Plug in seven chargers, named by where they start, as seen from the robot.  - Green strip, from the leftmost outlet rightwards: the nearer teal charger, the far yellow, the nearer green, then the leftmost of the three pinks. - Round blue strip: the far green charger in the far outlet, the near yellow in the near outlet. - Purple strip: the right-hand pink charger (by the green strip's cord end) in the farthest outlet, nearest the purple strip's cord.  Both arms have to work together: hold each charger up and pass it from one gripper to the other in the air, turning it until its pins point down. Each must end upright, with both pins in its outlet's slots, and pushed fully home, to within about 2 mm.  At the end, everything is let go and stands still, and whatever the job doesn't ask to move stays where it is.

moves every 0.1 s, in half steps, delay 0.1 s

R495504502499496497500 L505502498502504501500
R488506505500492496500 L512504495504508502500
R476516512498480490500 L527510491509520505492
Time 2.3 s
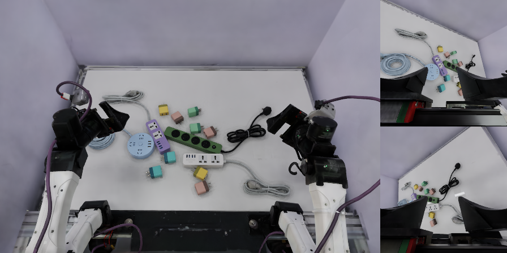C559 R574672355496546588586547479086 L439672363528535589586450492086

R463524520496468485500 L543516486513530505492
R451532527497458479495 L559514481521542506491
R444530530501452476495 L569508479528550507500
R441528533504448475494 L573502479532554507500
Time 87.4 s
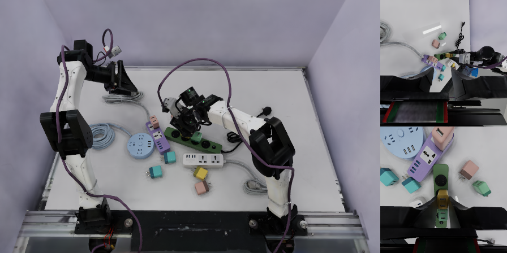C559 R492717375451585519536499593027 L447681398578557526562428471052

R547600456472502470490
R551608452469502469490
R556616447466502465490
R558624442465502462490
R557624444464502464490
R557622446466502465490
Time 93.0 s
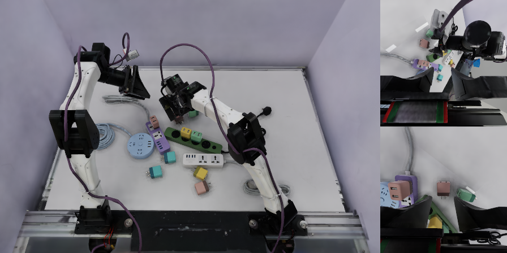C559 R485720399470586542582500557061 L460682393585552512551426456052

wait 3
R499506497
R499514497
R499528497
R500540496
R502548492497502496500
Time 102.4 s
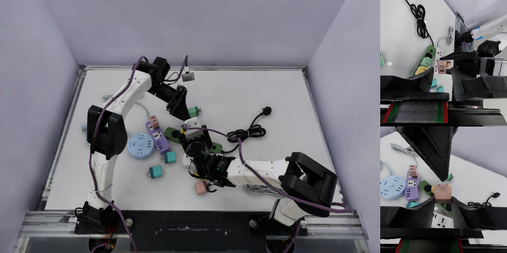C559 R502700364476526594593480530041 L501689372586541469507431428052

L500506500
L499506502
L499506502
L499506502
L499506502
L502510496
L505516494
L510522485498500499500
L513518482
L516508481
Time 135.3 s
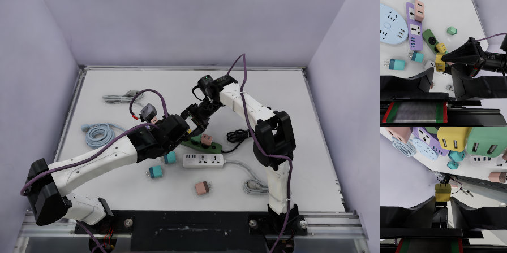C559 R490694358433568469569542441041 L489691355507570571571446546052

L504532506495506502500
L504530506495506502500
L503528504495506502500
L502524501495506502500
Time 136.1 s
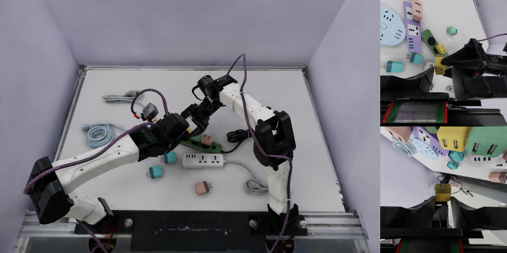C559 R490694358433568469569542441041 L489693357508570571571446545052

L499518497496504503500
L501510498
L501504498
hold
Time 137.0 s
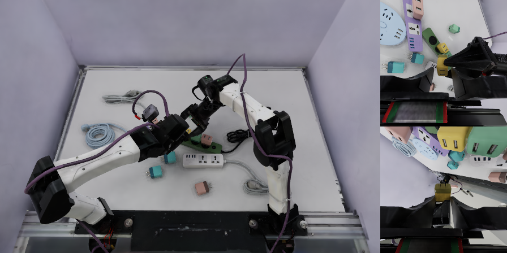C559 R490694358433568469569542441041 L489696356508571570572448545052

L500500500500500500460
L496502498499500502474
L496502498499500502474
L496502498499500502474
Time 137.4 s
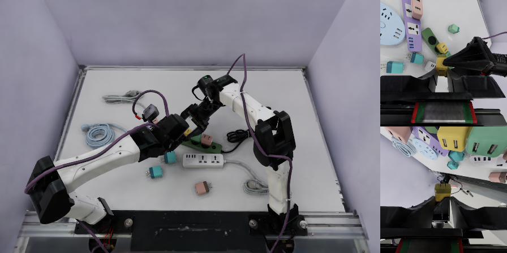C559 R490694358433568469569542441041 L489696357509571570572447545026

R500500500502500501524
R500500500502500501524
R501500498500500500523
hold
hold
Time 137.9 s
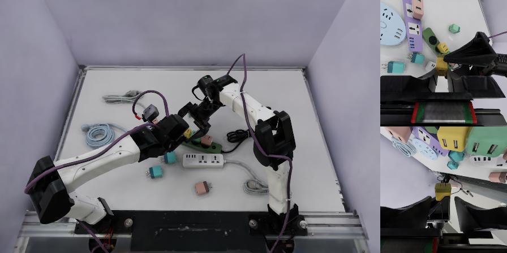C559 R490694358433568469569542441064 L489696356508571569572448545026

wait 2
R509494505
R516490508 L501496503
R530480520 L495498502496496498490
R543470531 L487500503495492497490
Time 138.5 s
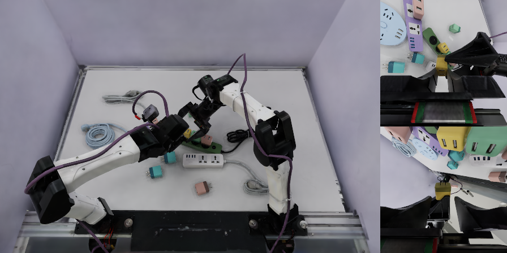C559 R490693358433568469569541441064 L489696356508572569573448545026

R543472531 L472506502485482495490
R538484522 L462508501478474491490
R525500504496494498500 L451508500470464489490
R512508495496494498500 L449508499467460486490
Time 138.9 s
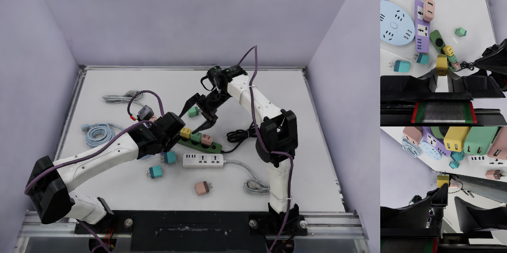C559 R496687364432568473567543440064 L483698357502576564569452554026

R505508494497494501500 L447508498465458485490
R503508499 L445514493462458486490
R503508499 L446514491460458486490
R502508501 L449514490460458486490
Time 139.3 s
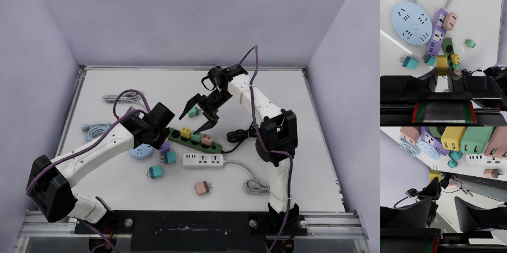C559 R497687363433568471569543441064 L473700358494586551553459574026

R502508501 L447514489460458486490
R501504503 L446514486460458486490
L446514486460458486490
R499494502 L448512487461460485490
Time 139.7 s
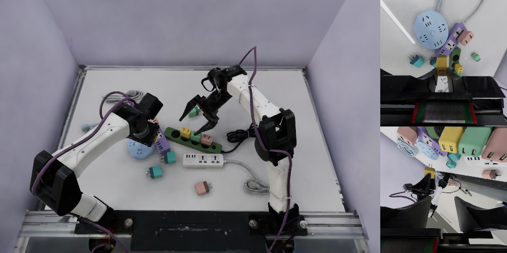C559 R497689363433568470570542442064 L464703358489593535536471589026

R497494501 L451512486461460485490
R498496499 L451510486462460487490
L471506486471472490490
L479510485475476492490
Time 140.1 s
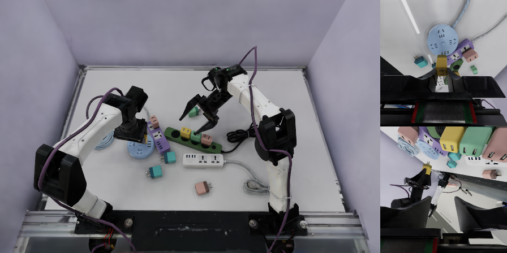C559 R497689363433568470569543442064 L454706359489598514513487598026

L486512484478480491490
L486512488479480492490
L491516491485484495490
L500514491489490495490
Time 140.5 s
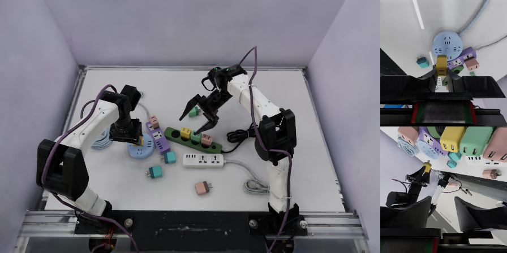C559 R497688363433567470569543442064 L450708358491599505504496600026

L505514491493494496490
L503520490493494496490
L500522491493494496490
L501524494495494497490
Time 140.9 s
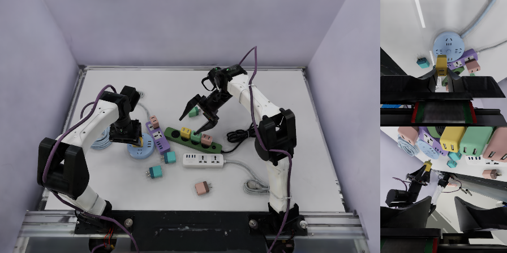C559 R497688363433567470569543442064 L450710358492600502502498600026

L502522496495494497490
L504518496496496498490
L504512496496496498490
L504508496496496498490
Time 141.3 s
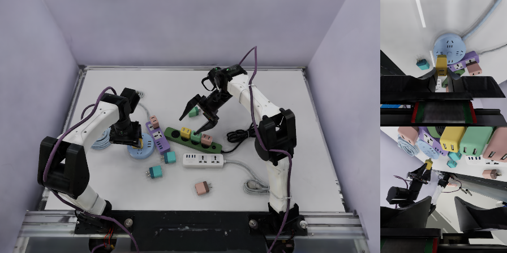C559 R497688363433567470569543442064 L449712358492600502502498600026

L504506496496496498490
L504506496495496497490
L505506494495496497490
L503506495495496497490
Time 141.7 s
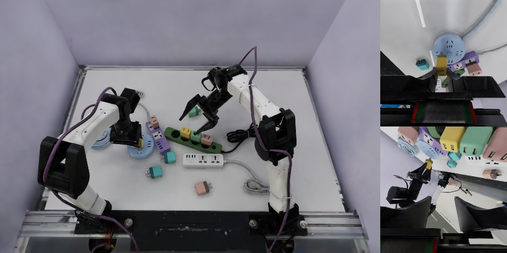C559 R497688363433567470569543442064 L449713358492600502501498600026

L503502495
L500500496
L500500496
L498500495
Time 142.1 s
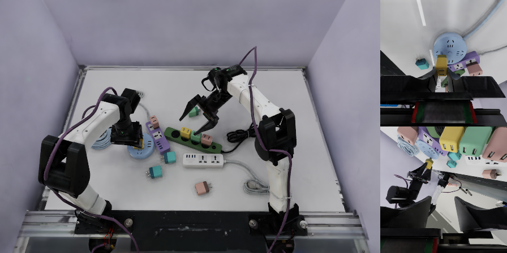C559 R497689363433567469569542442064 L450713358493600501500499600026

L497500496
L497500496
L497500496
hold
hold
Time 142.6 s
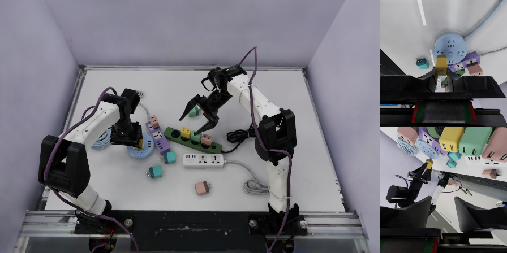C559 R497689363433567469569542442064 L450713357493600500499500600026

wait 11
L499502502
L497504501
L497506501
L498508499
L500510500
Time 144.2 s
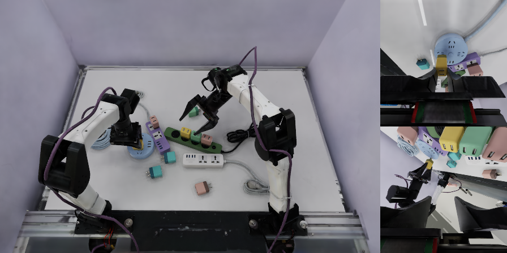C559 R497689363433567469569542442064 L449714357493600499499501600026

L501510503
L502508505
L501506507
L502506505
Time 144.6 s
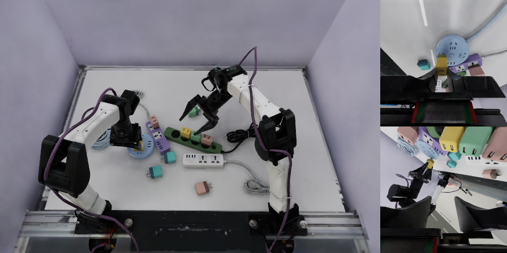C559 R497689363433567469569542442064 L449714356493600498499502600026

L502504505
L502504505
L504502506
L502500505
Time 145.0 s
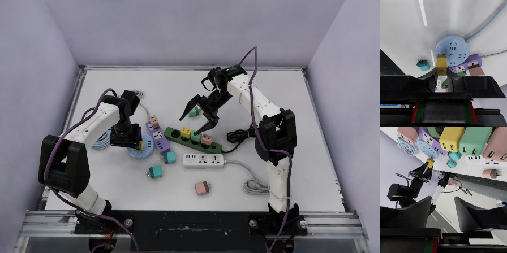C559 R497689363433567469569543442064 L449715357493600499499501600026

hold
L502504501
L500508500
L500514500
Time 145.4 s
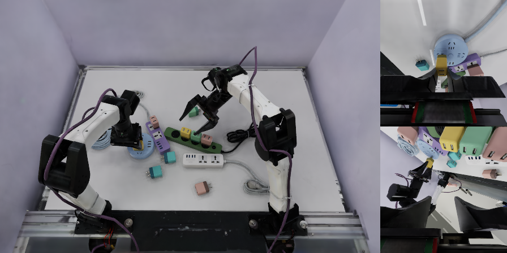C559 R497689363433567469569543442064 L449715357493600500499500600026

L500516500
L500512500
L502506501
hold
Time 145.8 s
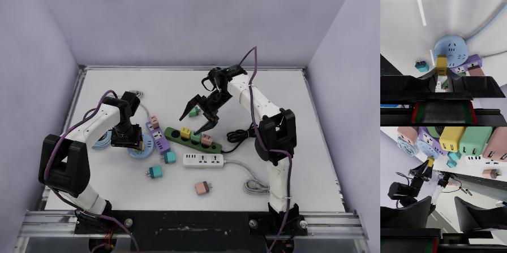C559 R497689363433567469569543442064 L449717357493600500499500600026

hold
hold
L500506500
L500510500498500499490
L500512500
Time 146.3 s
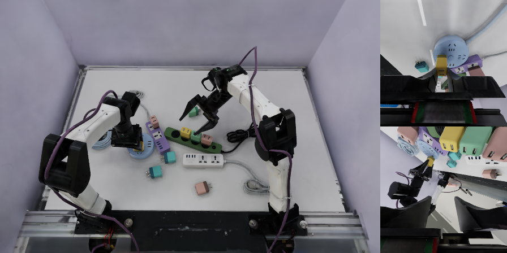C559 R497689363433567469569543442064 L449717357493600500499500600026

L500514500
L496520494496498500490
L494530486492498503490
L491534482489498504490
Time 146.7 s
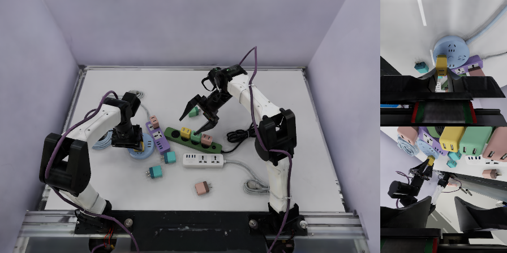C559 R497689363433567469569543442064 L450718357493600500500500600026

L488538478488498505490
L488540476486498506490
L487538473485498508490
L483542471482500509490
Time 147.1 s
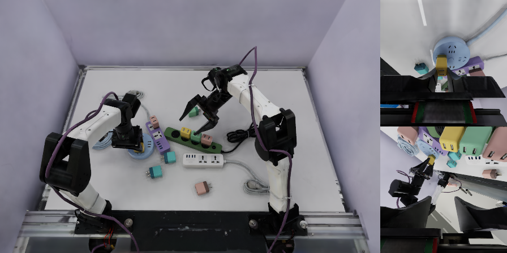C559 R497689363433567469569543442064 L449720357494600499500501600026

L482546469482500509490
L481550466479500510490
L479554462478498512490
L480554463478498512490
L479556462477498511490
L488528483488498505490
L501498503501498498490
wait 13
R499500502504500502500 L498502499500498500527
R498500504507500504500 L498502499500498500527
R495502506518498509494 L498502499500498500525
R491500513530498515494
R488498519541498521495 L498496499
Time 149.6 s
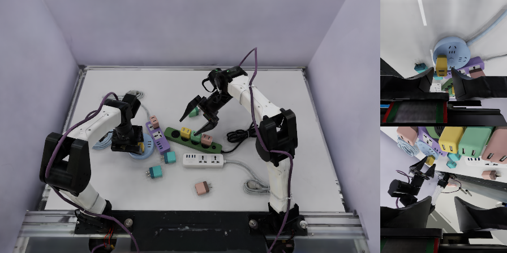C559 R498690363432567471569544443061 L449720357494600499500501600052

R485494526549498527500 L498490499
R481494533554496530500 L498476499
R478494538558496532500 L498460499
R477494540556496531493 L500436500
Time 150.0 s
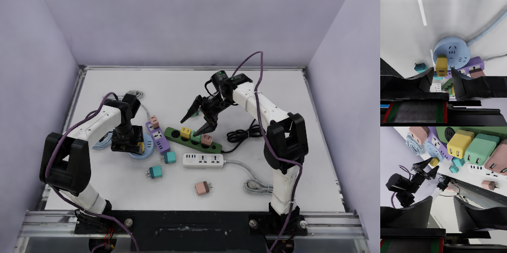C559 R497690363426565482564559452058 L449720357493600499500501600052

R478494538556494531493 L500412500
R478488534547494526495 L500406496503506499500
R481486529540494523500 L498408486502514501500
R484484523531494518500 L500432478502528501500
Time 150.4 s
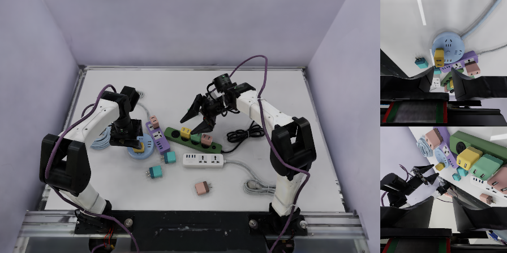C559 R496692366420560494558573464052 L450711359494600500500500600052

R487486516522494514500 L503452472504540502500
R492486512517494511500 L505472471505552503500
R493488510513494509500 L508482475510558503500
R495490506512494508500 L510488476512562504500
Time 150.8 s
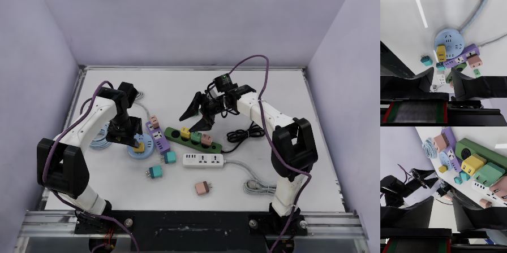C559 R495691368418557498555578470052 L450706357494600502515499599052

R496492504510496507500 L511492479514564503500
R496494503507498504500 L512492486517564502505
L512492490517564502505
L511492492519564503500
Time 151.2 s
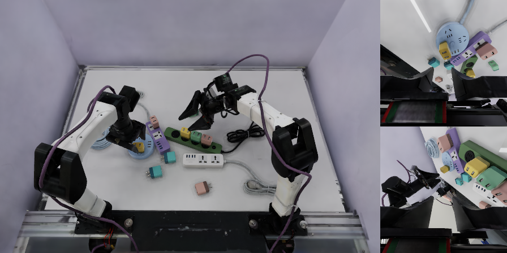C559 R494690368416555499553581474052 L451707353495600505541497591054

L513492493519564503500
L513494493519564503500
L513492496520564501500
L513492497520564501500
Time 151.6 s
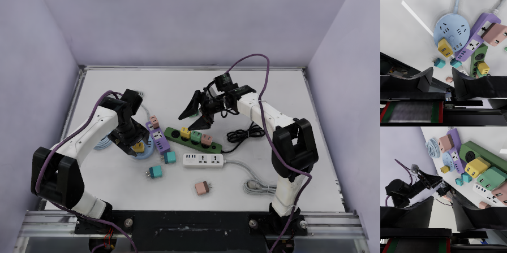C559 R494690369416555499553581475052 L452708350497599510565494576056

L513492496520564501500
L516492495519566498500
L519492494519566498500
L516490499517550497500
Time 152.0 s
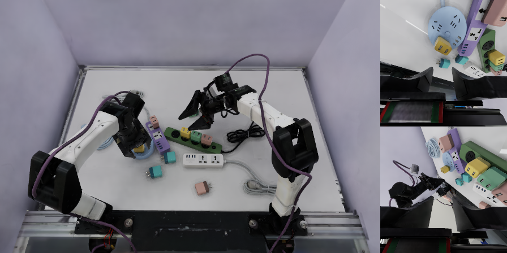C559 R494690368416555499553581475052 L453709348500599515584492554056

L516488504513532496500
L514486507512520495500
L512484506510512494500
L512486506509508496500
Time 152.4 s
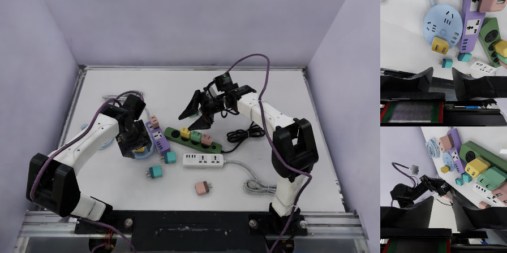C559 R494690368416555499553581475052 L453710347501598517591491541056

L512486506509506496500
L511486505507506495500
L507490504504504496500
L505494503
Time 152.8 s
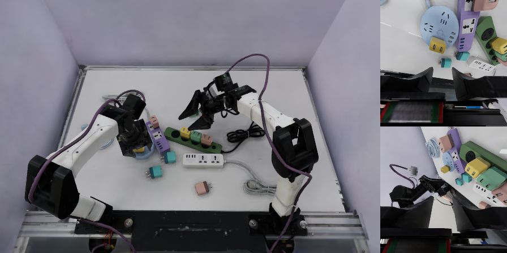C559 R494690368416555499553581475052 L454708348504598520592489538056

hold
hold
hold
L504502497504516502500
L507504495506532501500
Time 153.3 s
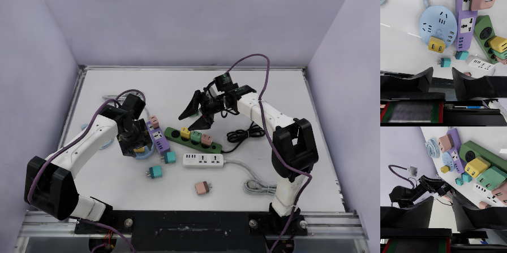C559 R494690368416555499553581475052 L455708348505598521592488538056

L510506489508546502500
L510510485508552502500
L508510484508556502500
L510512485510558503500
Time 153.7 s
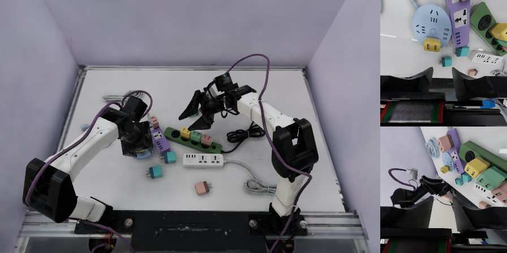C559 R494690368416555499553581475052 L456709347509597523598487518056

L510512485511560501500
L510510485511560501500
L511510488511560501500
L511510488511560501500
